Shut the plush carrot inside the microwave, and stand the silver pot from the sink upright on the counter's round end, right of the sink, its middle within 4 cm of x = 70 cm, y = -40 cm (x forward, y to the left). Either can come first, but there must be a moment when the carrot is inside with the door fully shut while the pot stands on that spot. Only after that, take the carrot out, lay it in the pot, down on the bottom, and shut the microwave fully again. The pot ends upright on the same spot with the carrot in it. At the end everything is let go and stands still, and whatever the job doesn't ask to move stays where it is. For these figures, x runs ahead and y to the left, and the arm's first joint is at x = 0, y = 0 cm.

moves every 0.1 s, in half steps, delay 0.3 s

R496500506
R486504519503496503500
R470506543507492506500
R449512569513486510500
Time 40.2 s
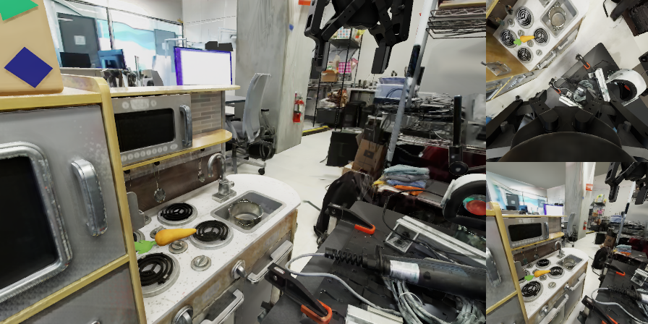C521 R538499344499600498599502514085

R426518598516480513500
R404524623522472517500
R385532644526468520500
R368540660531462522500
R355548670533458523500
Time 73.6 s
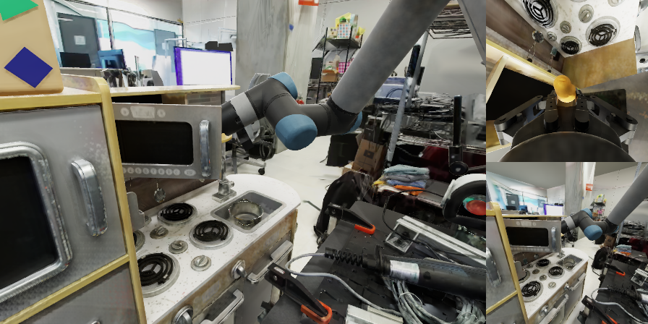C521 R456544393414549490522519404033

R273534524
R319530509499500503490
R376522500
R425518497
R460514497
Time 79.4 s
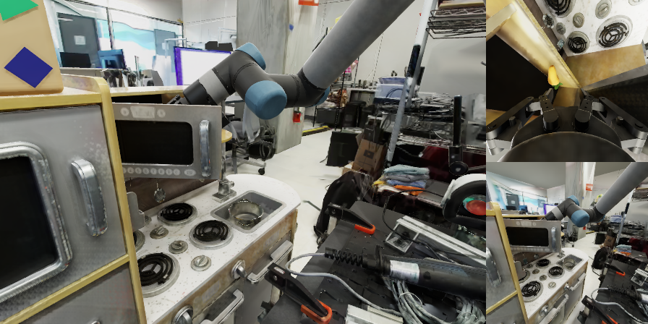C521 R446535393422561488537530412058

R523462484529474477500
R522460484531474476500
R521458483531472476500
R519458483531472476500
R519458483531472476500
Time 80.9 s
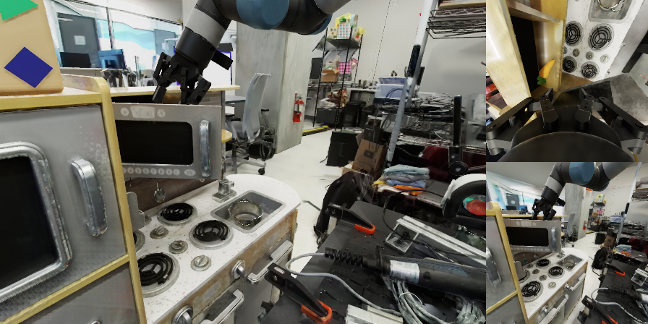C521 R457518385453588496579540453058

R517456484533472475500
R517456484533472475500
R517454484531472476500
R518454486531472476500
R518454486531472476500
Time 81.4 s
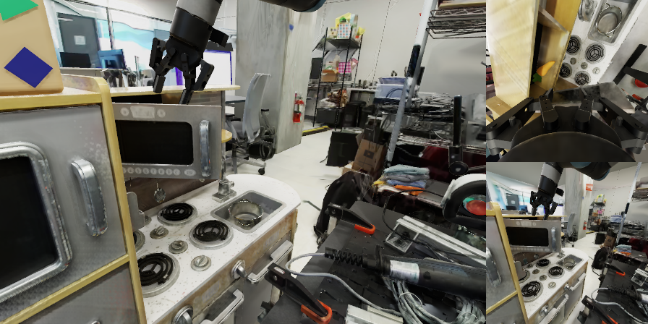C521 R460512383465593505589535472058

R513464490525478483500
R508474492517484489500
R503484497510492493500
R499490498506496498500
R498494501
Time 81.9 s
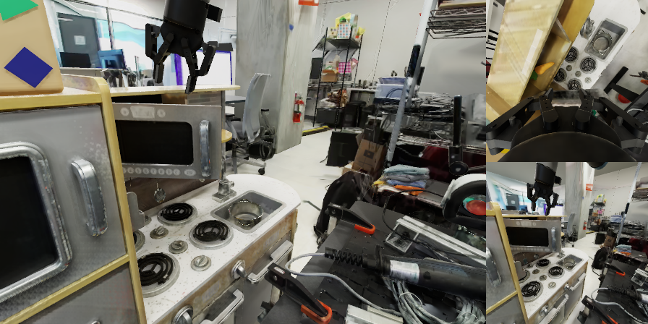C521 R462507381474595514595528488058

R498496501
R498496501
R498496501
hold
hold
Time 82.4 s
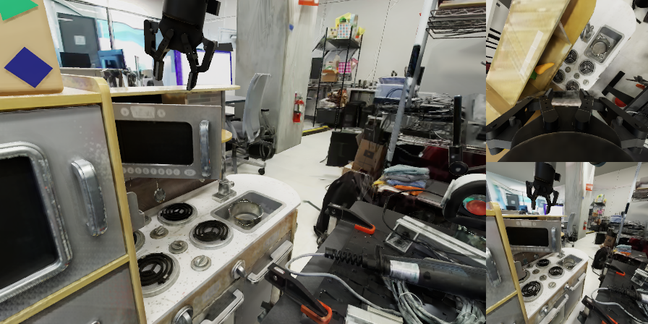C521 R463506380475595517596526491058

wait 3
R500504489503496497500
R500508478506494493500
R499510468510490492500
R501514461512488488500
R503516455514486487500
R504518453514486487500
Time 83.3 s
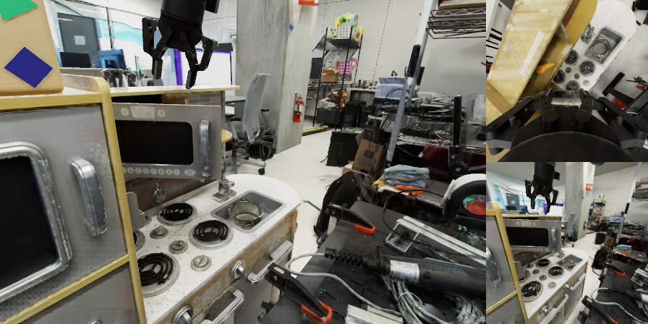C521 R462505379476595518596526493058

R503518451514486487500
R503518451514486487500
R503518451516486487500
R503518451516486487500
R503518451516486487500
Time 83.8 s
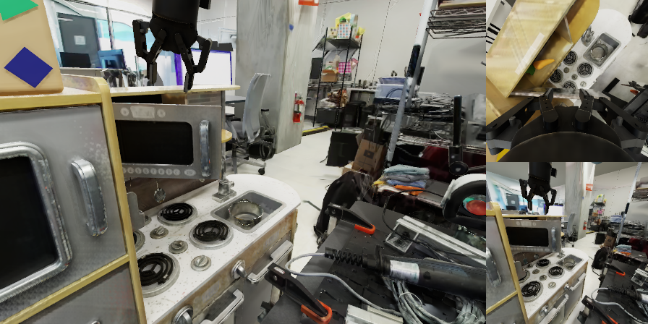C521 R462507373480595523598521501058

R504518453516486487500
R504520453516486487500
R503524455516486487500
R503530460515486485500
R504536464513486486500
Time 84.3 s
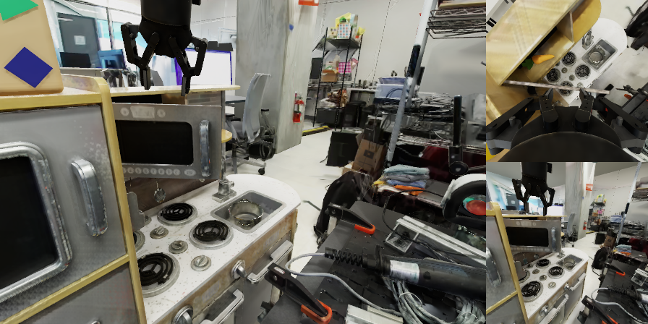C521 R462509366484594530599514509058

R504542474514486487500
R504550483512488488500
R503556492511490489500
R504560498509490490500
R503562503507492491500
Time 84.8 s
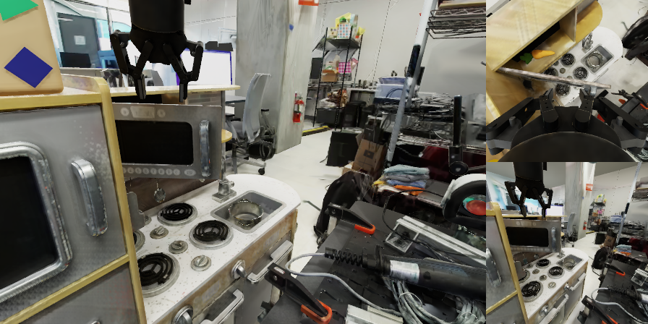C521 R462512361487592537598507518058

R504562505507492491500
R504552516506492493500
R505540526507490495500
R506530534505490496500
R506522541506488498500
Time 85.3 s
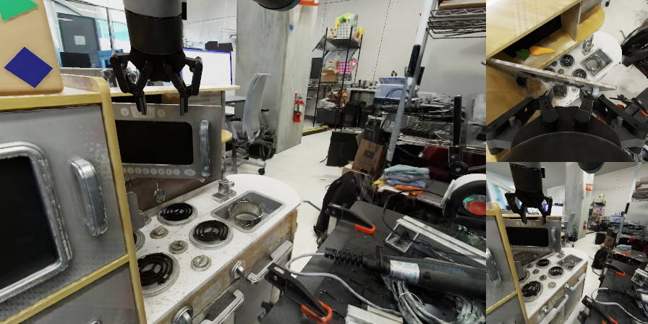C521 R462519361489590541597502523058

R507518543506486498500
R506516545506484500500
R506516545506484500500
R504516546506482500500
R505514548506482500500
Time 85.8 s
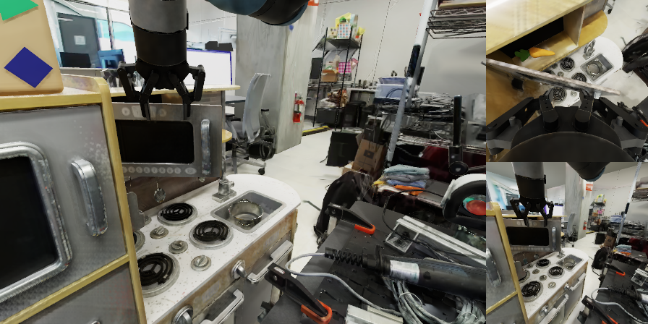C521 R462520366486589544596501528058

R502514547506482500500
R502514547506482500500
R500516548504482500500
R498516546504482500500
R498516546505482502500
